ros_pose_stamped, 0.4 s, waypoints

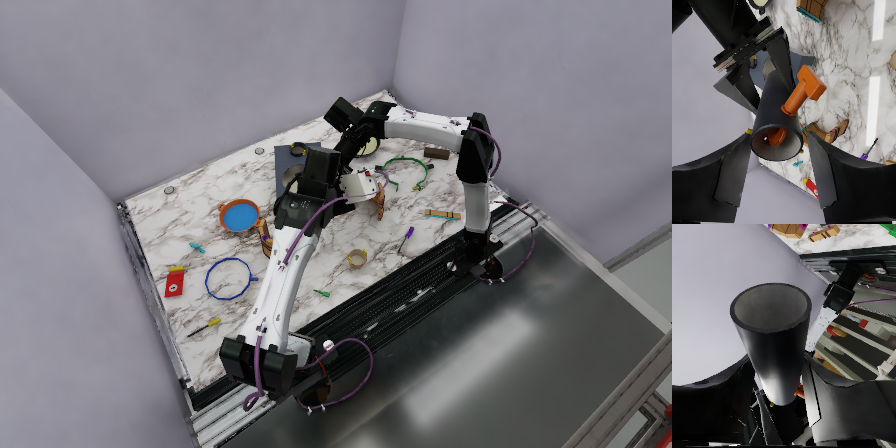R 298 58 261, -16 84 -51, -76 -43 -48, 50. L 253 85 308, 54 -54 -65, -74 6 -67, 63. Camera -183 311 940, 45 -29 -85, -54 -84 0
right_pose: {position: {x: 0.2981, y: 0.0583, z: 0.2606}, orientation: {x: -0.802, y: 0.337, z: 0.271, w: 0.413}}
right_gripper: {position: 0.0498}
left_pose: {position: {x: 0.2526, y: 0.0848, z: 0.3084}, orientation: {x: -0.543, y: 0.727, z: -0.416, w: 0.058}}
left_gripper: {position: 0.0633}

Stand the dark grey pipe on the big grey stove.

right_pose: {position: {x: 0.2981, y: 0.0583, z: 0.2606}, orientation: {x: -0.800, y: 0.335, z: 0.271, w: 0.417}}
right_gripper: {position: 0.0377}
left_pose: {position: {x: 0.2285, y: 0.1094, z: 0.3387}, orientation: {x: -0.543, y: 0.725, z: -0.420, w: 0.059}}
left_gripper: {position: 0.0641}
